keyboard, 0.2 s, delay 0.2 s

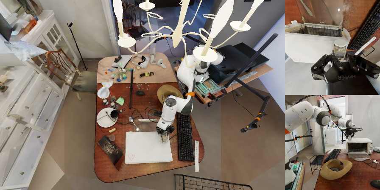R 169 952 245, -2 94 -34, 99 6 10, 41. Camera 1195, 0 84 55, 100 0 0

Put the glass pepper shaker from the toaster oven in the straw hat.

> d6 f4 w17 q1 x40
